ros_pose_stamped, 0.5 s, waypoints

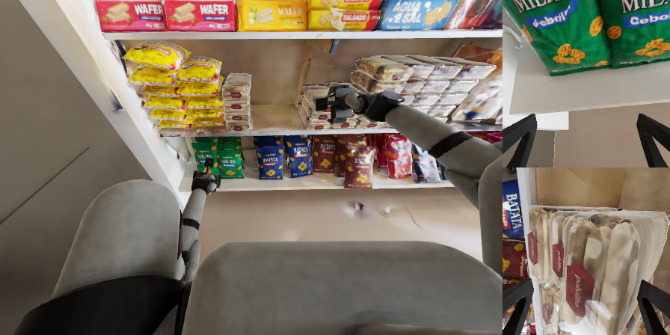R 692 -275 131, 80 10 -59, 59 9 81, 90. L 590 290 -206, 73 15 -66, -2 -97 -24, 89. Base. Camera 63 59 415, 70 0 -72, 0 -100 0
right_pose: {position: {x: 0.6923, y: -0.2750, z: 0.1312}, orientation: {x: 0.585, y: 0.674, z: 0.337, w: 0.300}}
right_gripper: {position: 0.0900}
left_pose: {position: {x: 0.5904, y: 0.2904, z: -0.2059}, orientation: {x: -0.910, y: 0.058, z: -0.396, w: 0.108}}
left_gripper: {position: 0.0894}
base: {forward: 0.0000, left: 0.0000, turn_left: 0.000}

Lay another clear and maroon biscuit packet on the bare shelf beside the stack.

right_pose: {position: {x: 0.6713, y: -0.2747, z: 0.1288}, orientation: {x: 0.582, y: 0.669, z: 0.345, w: 0.307}}
left_pose: {position: {x: 0.5905, y: 0.2904, z: -0.2061}, orientation: {x: -0.910, y: 0.058, z: -0.395, w: 0.108}}
